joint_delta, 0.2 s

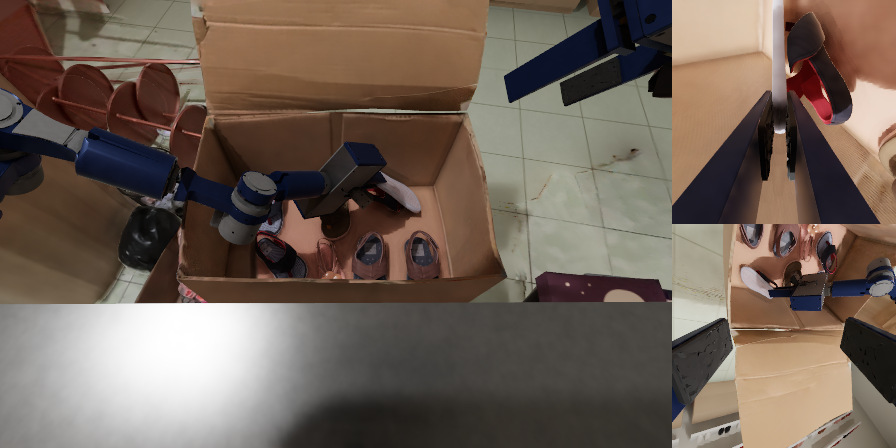R joints 26 40 17 -110 113 85 -126, 384 -213 406, 31 45 -84, -32 88 35, 86. L joints 3 86 30 -97 -18 37 12, 498 -85 81, 47 -62 -62, -21 61 -77, 7. Torso joints 391. Base. Head 0 63. Camera 119 0 628, 45 0 -89, 0 -100 0

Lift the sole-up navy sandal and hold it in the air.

R500500500500500500500499 L437471486415446514512493 B500500500 E500499
